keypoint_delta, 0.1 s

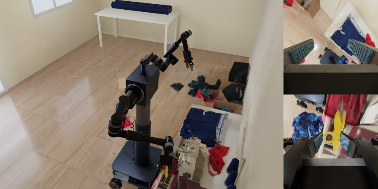R 177 1504 1130, -2 100 2, 99 2 -13, 47. L 484 1124 2051, 27 96 -10, 27 -18 -95, 84. Camera 1574, 0 57 82, 100 0 0

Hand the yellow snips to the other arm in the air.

R498407526520500514494498498 L500500500500500500500500500
